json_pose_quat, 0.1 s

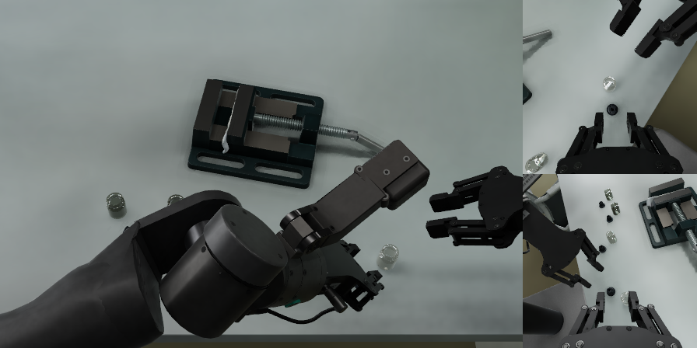R 472 -201 125, 10 82 -56, 92 -29 -26, 29. L 438 -125 77, 35 -53 -77, -82 -57 2, 28. Camera 155 8 735, 51 -4 -86, -1 -100 4
{"right": {"position": [0.472, -0.201, 0.125], "rotation": [0.364, -0.745, -0.472, -0.300], "gripper": 0.029}, "left": {"position": [0.438, -0.125, 0.077], "rotation": [0.166, 0.835, -0.433, 0.297], "gripper": 0.028}}

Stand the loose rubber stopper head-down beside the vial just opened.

{"right": {"position": [0.472, -0.200, 0.125]}, "left": {"position": [0.434, -0.114, 0.109], "rotation": [0.161, 0.831, -0.436, 0.305], "gripper": 0.029}}
